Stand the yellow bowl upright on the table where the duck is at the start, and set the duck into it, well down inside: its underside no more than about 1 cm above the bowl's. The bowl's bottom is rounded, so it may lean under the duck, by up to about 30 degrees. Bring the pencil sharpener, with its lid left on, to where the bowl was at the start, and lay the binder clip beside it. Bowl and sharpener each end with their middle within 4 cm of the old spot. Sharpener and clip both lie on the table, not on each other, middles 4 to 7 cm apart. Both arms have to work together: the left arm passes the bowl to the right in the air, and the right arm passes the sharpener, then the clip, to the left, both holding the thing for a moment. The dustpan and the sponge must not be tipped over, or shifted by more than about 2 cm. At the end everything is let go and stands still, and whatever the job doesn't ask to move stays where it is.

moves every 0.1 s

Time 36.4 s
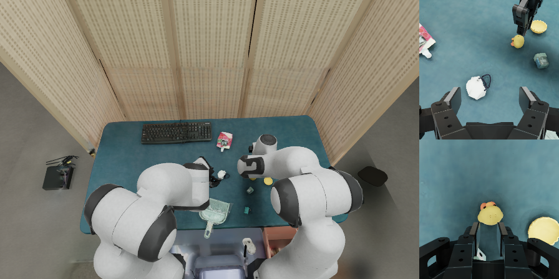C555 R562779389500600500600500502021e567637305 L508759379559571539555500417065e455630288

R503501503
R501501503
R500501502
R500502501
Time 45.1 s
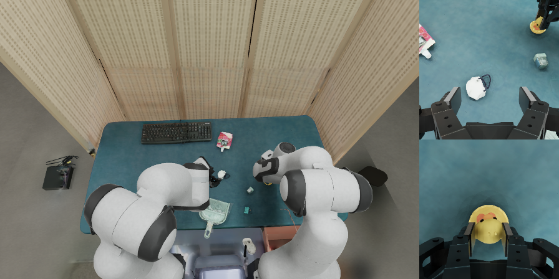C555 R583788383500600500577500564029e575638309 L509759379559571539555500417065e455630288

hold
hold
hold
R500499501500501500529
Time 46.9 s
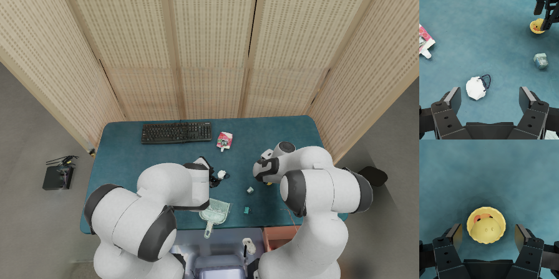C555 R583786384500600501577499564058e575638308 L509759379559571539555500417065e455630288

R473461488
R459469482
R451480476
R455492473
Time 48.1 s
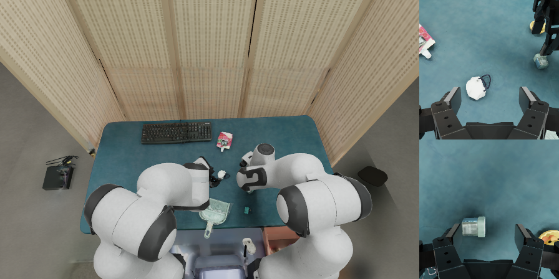C555 R558781376500600499577501564058e570634299 L509759379559571539555500417065e455630288

R490497488
R490497488
R490497488
R492497488
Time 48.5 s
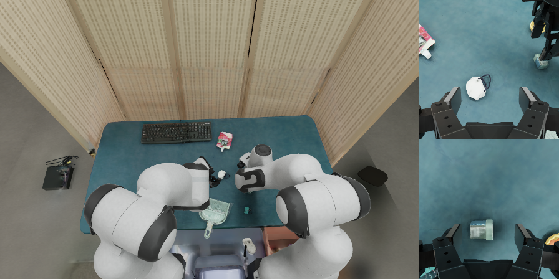C555 R555781375500600499577501563058e569634299 L509759379559571539555500417065e455630288

R495496489
R497496490
R499496491
R500495491
R500495491
R500495491
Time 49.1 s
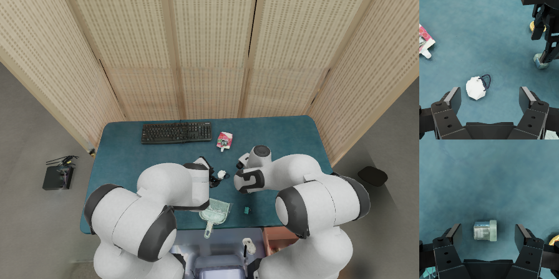C555 R554782374500600499577501564058e569634299 L509759379559571539555500417065e455630288

R500496492
R500496494
R500497497
hold
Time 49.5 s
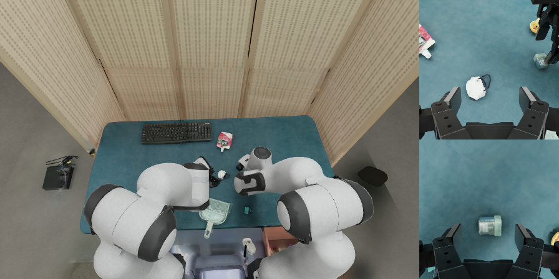C555 R554780372500600500577500564058e569633296 L509759379559571539555500417065e455630288

hold
R501502502
R501503502
R500503502
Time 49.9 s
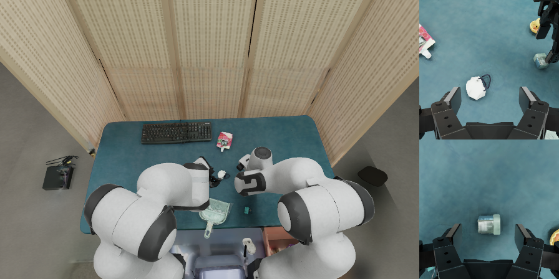C555 R554780372500600500577500564058e569633296 L509759379559571539555500417065e455630288

R499503502
R499503502
R499503502
R500503502
R500503502
R500508502
R500513502
R500519502
R500523502
R500521502
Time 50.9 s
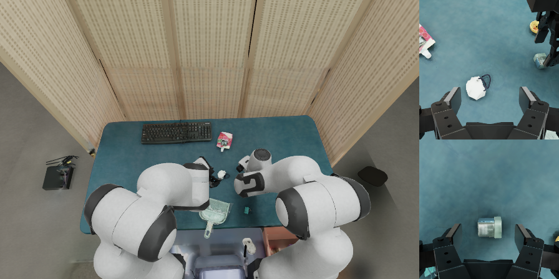C555 R554784372500600500577500564058e568634299 L509759379559571539555500417065e455630288

R500519503500499500500
R500516504
R500512505
R500511505
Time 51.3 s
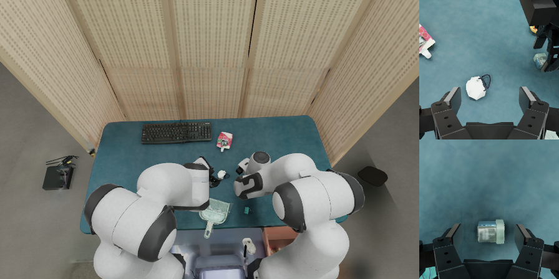C555 R554788371500600500577500564058e568636303 L509759379559571539555500417065e455630288

R500510505
R500510506
R500510506
R500509506
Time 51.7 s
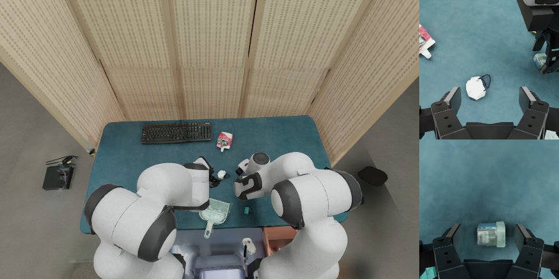C555 R554790371500600500577500564058e567637305 L509759379559571539555500417065e455630288

R500508506
R500506506
R500505505
R500504505
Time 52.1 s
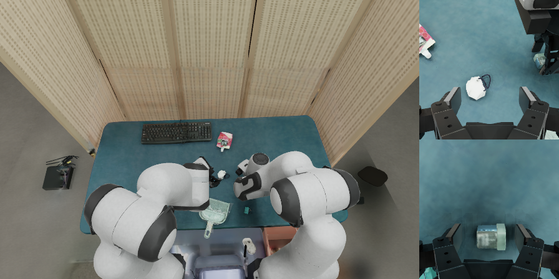C555 R554791371500600500577500564058e567637307 L509759379559571539555500417065e455630288

R500503505
R500502505
R500502505
R500502505
R500502504
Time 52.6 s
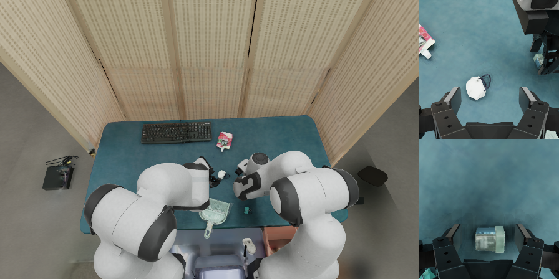C555 R554792372500600500577500564058e567638307 L509759379559571539555500417065e455630288

R501502502
hold
hold
hold
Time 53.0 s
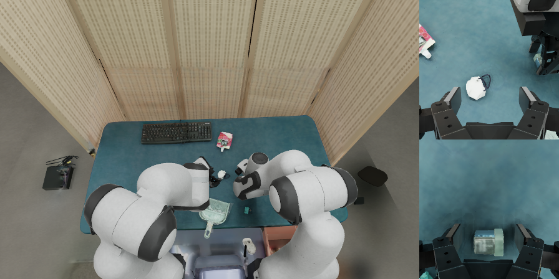C555 R554792373500600500577500564058e567638308 L509759379559571539555500417065e455630288

hold
hold
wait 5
R499499499500500500460
R499499499500500500460
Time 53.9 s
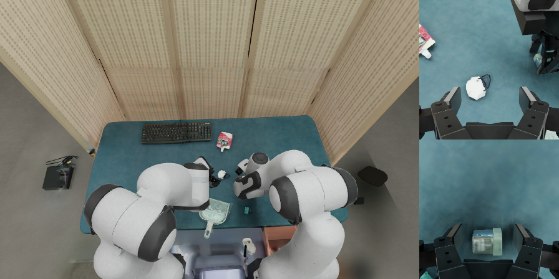C555 R554792373500600500577500564048e567638308 L509759379559571539555500417065e455630288

R499499499500500500460
R499499499500500500460
R499499499500500500471
R499499499500500500471
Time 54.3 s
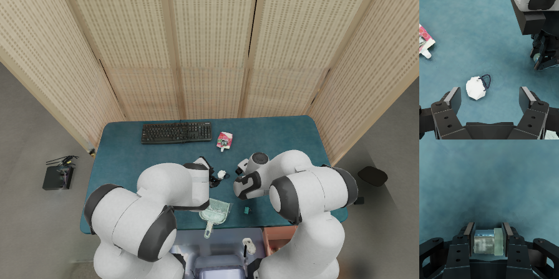C555 R554792373500600500577500564029e567638308 L509759379559571539555500417065e455630288

R499499499500500500471
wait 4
R500489499498502500490
R500479499497504500490
R498473500493511501490
R496468501490517502490
R492468504489522503490
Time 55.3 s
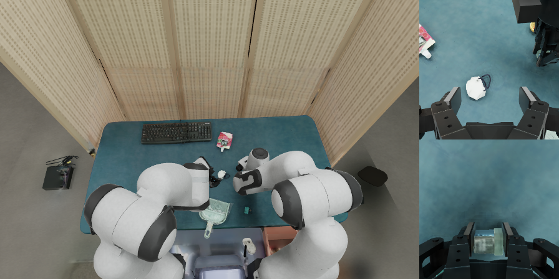C555 R554787373500600494583503556029e568636304 L509759379559571539555500417065e455630288

R488471506488524503490
R484477507487524504490
R480483508486525504490
R477488510486525505490
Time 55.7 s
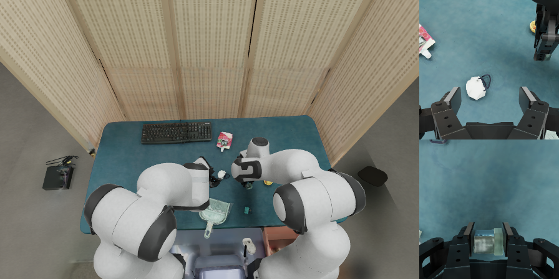C555 R551780374496599484594509534029e568635302 L509759379559571539555500417065e455630288

R475493512486525505490
R474498514485524505490
R473503515485524505490
R472505516484524505490
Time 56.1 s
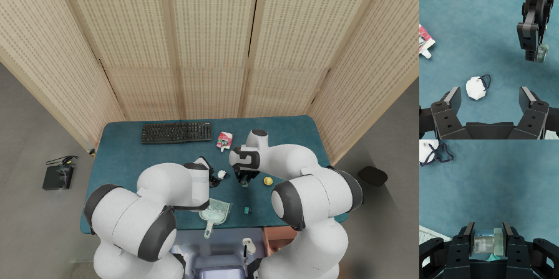C555 R545776376489596474599514509029e567637305 L509759379559571539555500417065e455630288

R472506517484524505490
R471505517484524506490
R471503518485525506490
R471502518485525506490
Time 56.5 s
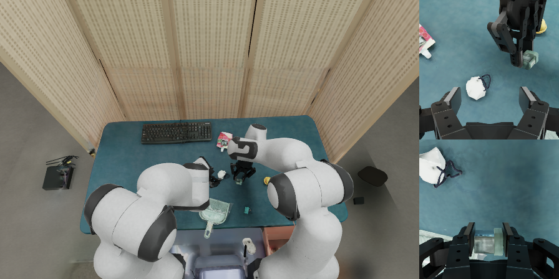C555 R539776379481592466598515486029e566640311 L509759379559571539555500417065e455630288

R471501518485524506490
R471499517485524506490
R470499517485524506490
R470497515485524506490
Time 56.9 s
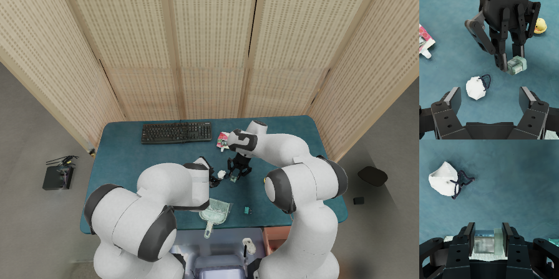C555 R532775383469586461590513458029e566643317 L509759379559571539555500417065e455630288

R469495513485524507490
R469492511485524507490
R470490509485524507490
R471487506486524507490
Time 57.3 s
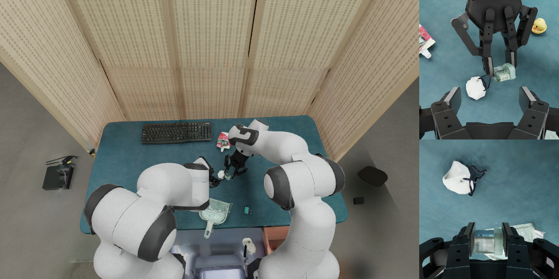C555 R525773384457580459576508436029e566645319 L509759379559571539555500417065e455630288

R472485503486524507490
R473482499487523507490
R473479495487521506490
R475477492491515505490
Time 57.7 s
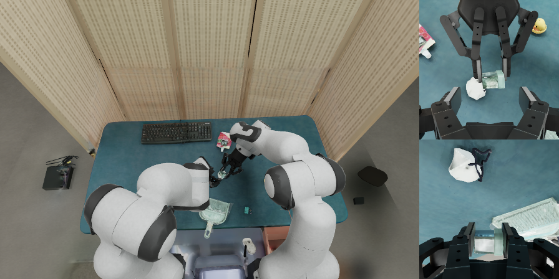C555 R519770385446574460560501420029e567645319 L509759379559571539555500417065e455630288

R477475489495509505490
R481477488498505504490
R485479489499503504490
R489483491499502504490
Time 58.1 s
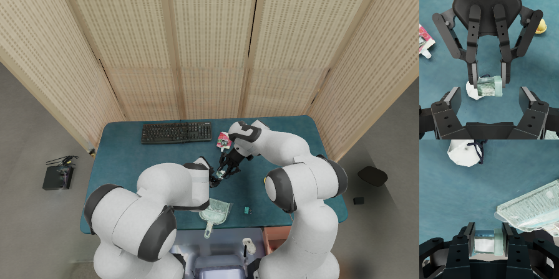C555 R516766383444573461556499417029e567643317 L509759379559571539555500417065e455630288

R491487493499502504490
R492490494499502504490
R492491494499502504490
R492492495499502504490
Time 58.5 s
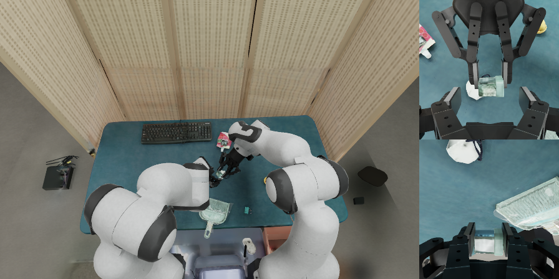C555 R515765382444573461556499417029e567643316 L509759379559571539555500417065e455630288

R492491495499502504490
R494492496499501503490
R496494497
R498496498
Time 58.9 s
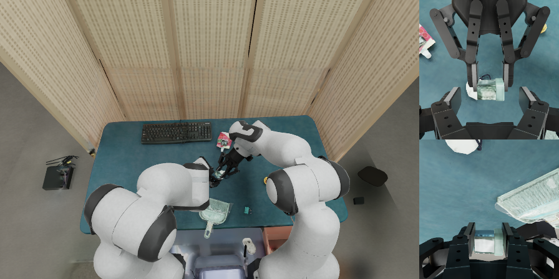C555 R514763381441571461555499416029e567642315 L509759379559571539555500417065e455630288

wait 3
R500502500
R500502501
R500502501
R500502501
R501502502
R501502502
R501502502
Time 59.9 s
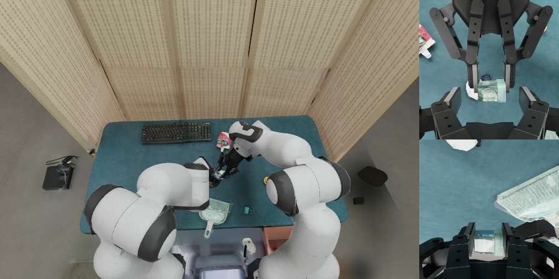C555 R513763381441571461555499416029e567642314 L509759379559571539555500417065e455630287

R501502502 L500500500500500500460
R501502502 L500500500500500500460
R500502501 L500500500500500500460
R500502501 L500500500500500500460
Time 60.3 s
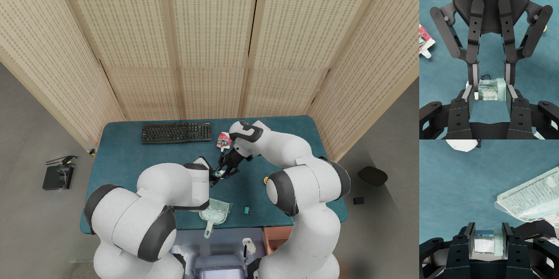C555 R514763381441571461555500416029e567642314 L509759379559571539555500417033e455630287

L500500500500500500464
L500500501500500500471
L500500501500500500471
L500500501500500500471
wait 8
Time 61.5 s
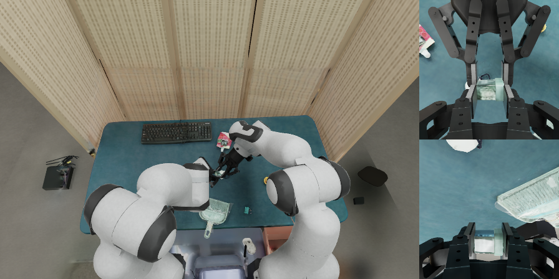C555 R514763381441571461555500416029e567642315 L509759379559571539555499417029e455630287

R500501501500500500529
R500501501500500500529
R500501501500500500529
R500500501500500500521
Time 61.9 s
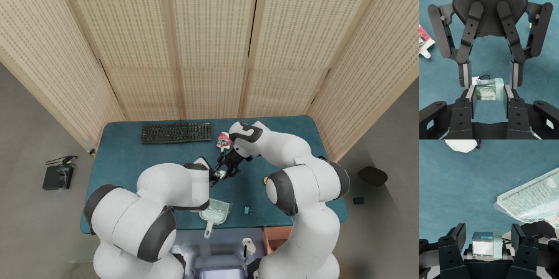C555 R514764381441570461555499416054e567642315 L509759379559571539555500417029e455630287

R500498502501500500508
R500496503
R500495503
R500496502
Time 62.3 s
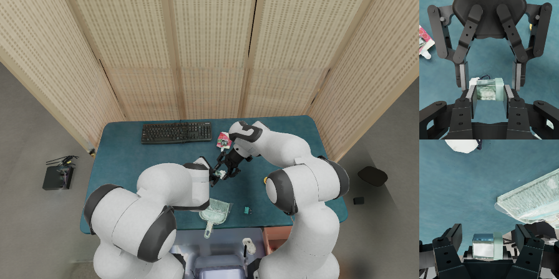C555 R513764381441571461555500417058e567642315 L509759379559571539555500417029e455630287

R501497501
R501498499
R501498499
R501498499
R509492499501499500500 L495500497
R517485500502497500500 L490498494
R522486495505489500500 L478497490500502499490
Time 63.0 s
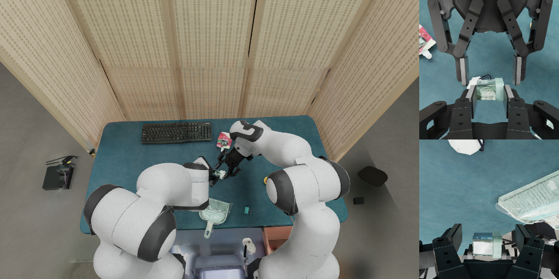C555 R515763382441571461556501417058e567642315 L508759379559571539554500416029e454630287

R524488489508482500500 L467496485500503498490
R522494483510477500500 L459495484501505496490
R519499480510475500500 L456495484501506494490
R518502477510474500500 L456497486501508492490
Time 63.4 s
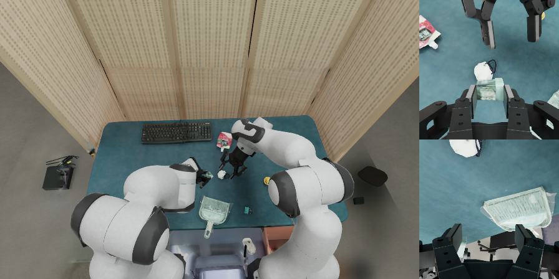C555 R521761380449575457573510432058e568641313 L496759377562570536550501413029e450629284

R516504475511473500500 L457499489501508492490
R515505473511473500500 L458501492501509493490
R514505472511473500500 L459503494502509494490
R514505472512473500500 L460504496502510494490
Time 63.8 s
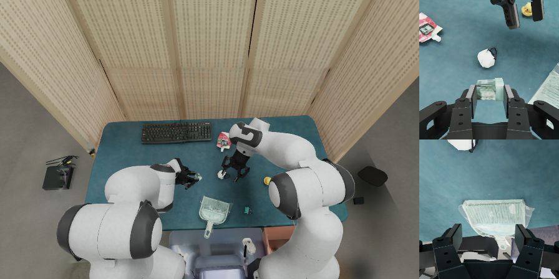C555 R525763375460578452588518455058e567640311 L481759375568566531542498409029e445629282

R515506473513474500500 L461507498502510494490
R515506474514474500500 L460510499502510494490
R515507473514474499500 L459513503502510495490
R515507473514474499500 L459516506501510495490
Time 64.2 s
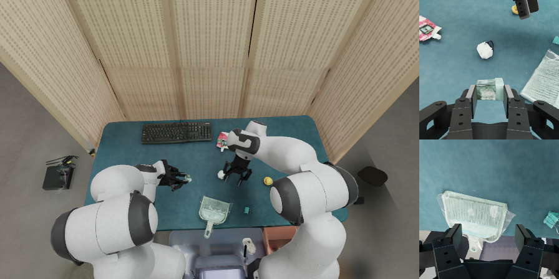C555 R529765369470583453595524482058e567638307 L469759373575561526534499406029e442629285

R515507474514474499500 L459517509501510495490
R515507474514474499500 L459520509501511495490
R516507475514473499500 L459523509501511496490
R516507475514473499500 L460527509501511496490
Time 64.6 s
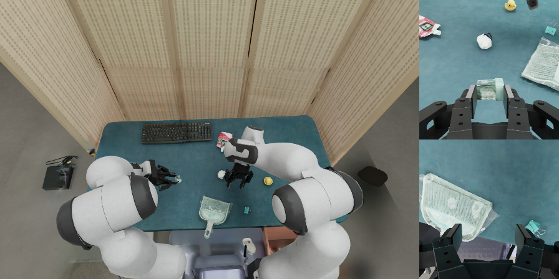C555 R533767364481588456596526511058e567635301 L456762374579558520525499403029e441632297

R516506475515473500500 L461531508500511495490
R516506475515474500500 L465536507500512495490
R516506474515474500500 L467540507501512495490
R517505474515474499500 L473544506501512495490
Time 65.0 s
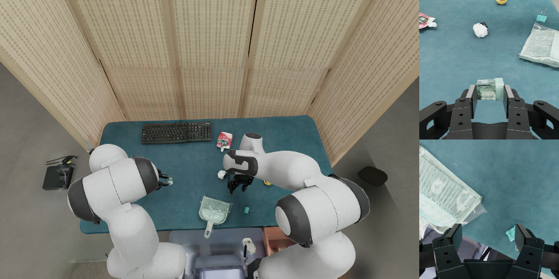C555 R537770359489593464589526539058e567633294 L445770374583554513516499401029e438638313

R517505474515473499500 L479547506501512495490
R516505475514473499500 L487544505501510495490
R516506475514473499500 L494540505501508496490
R516507476515473500500 L499533505501506497490
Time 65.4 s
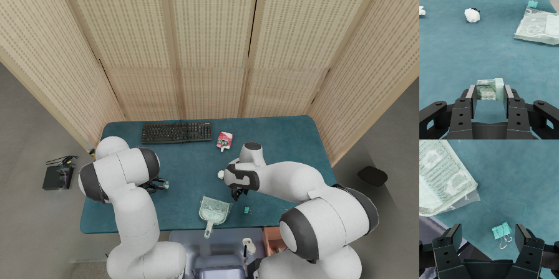C555 R540772353495596474574521564058e568630286 L440782373585552506508499400029e436647327

R515508477515473500500 L501526505501504497490
R515508477515473500500 L502519506502502497490
R515508478514474499500 L503515507502501497490
R511505482511481499500 L503511507503500497490
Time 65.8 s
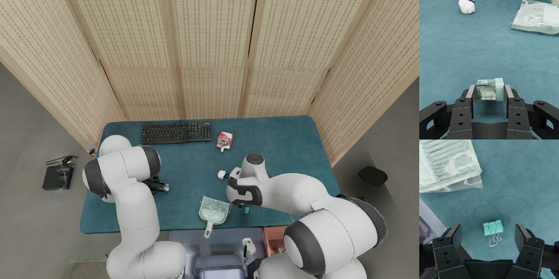C555 R544775348499599485555513582058e569629280 L439787373585553503506498400029e435652331

R509506485510483499500 L503509508503500497490
R508506489509485499500 L504508508503499497490
R507507491509485499500 L504507508503499497490
R506506491508487499500 L504507508503499497490
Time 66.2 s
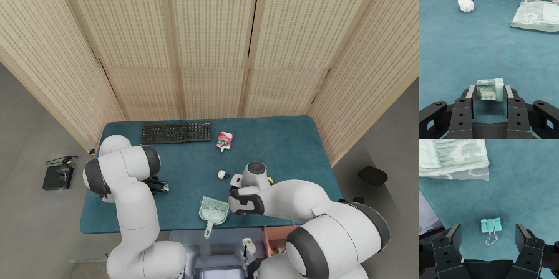C555 R545778346500600492543507590058e569629277 L439788373585552503505498400029e435652332

R505507493507488499500 L505507508503499497490
R504507494507489500500 L505508509503499497490
R503507496507489500500 L505508509503499497490
R503506496505492500500 L504507509503499497490
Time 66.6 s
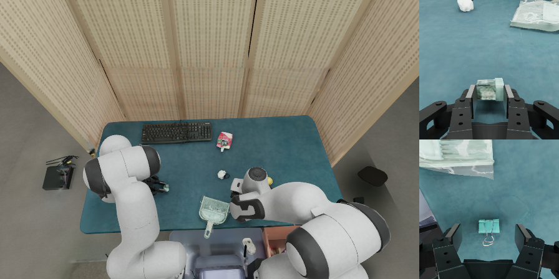C555 R546780345499600497533503594058e569629277 L439788373585552503505498400029e435653332

R503504496503494499500 L504507509503499497490
R503503497502497499500 L504506509503499497490
R502502498502498499500 L504506507502499497490
R502502498 L503504505
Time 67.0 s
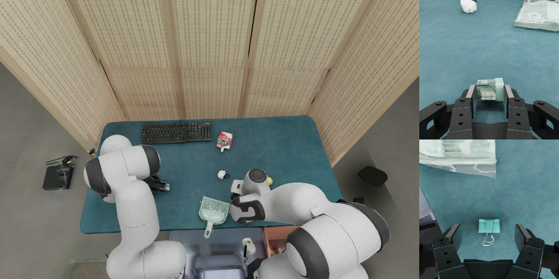C555 R546780345500600498531502595058e569629277 L440789374586551505506500400029e434654334

R502502498 L501502502
R502502497
R502502497
R501501499
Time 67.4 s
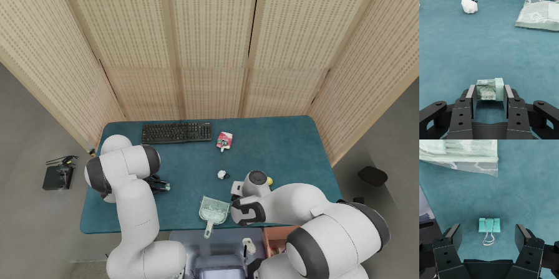C555 R547781345500600500529500596058e569629277 L440790375587550505506500400029e434655335

hold
hold
hold
hold
hold
